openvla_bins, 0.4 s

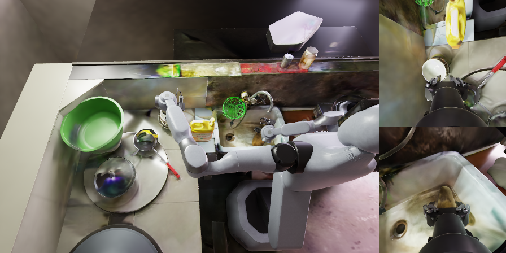R 548 41 1615, 21 1 98, 91 35 -20, 90. L -127 -51 1344, -5 25 97, -3 97 -25, 33. Camera 1486, 0 -50 -87

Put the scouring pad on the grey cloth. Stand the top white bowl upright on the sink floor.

137 130 157 128 129 131 255 127 138 157 130 129 127 90
